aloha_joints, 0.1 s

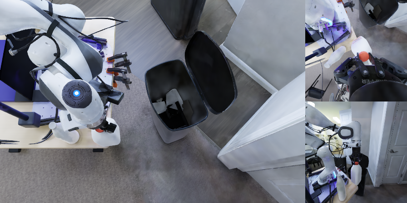R joints -30 -41 -33 -157 -26 118 73, 147 -307 281, -3 -2 -100, 91 -42 -2, 40. Camera 336 -501 1206, 0 30 -96, 100 -1 0
[-0.519, -0.707, -0.571, -2.743, -0.452, 2.063, 1.271, 0.46]

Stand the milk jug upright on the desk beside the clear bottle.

[-0.645, -0.812, -0.589, -2.814, -0.501, 2.046, 1.267, 0.05]
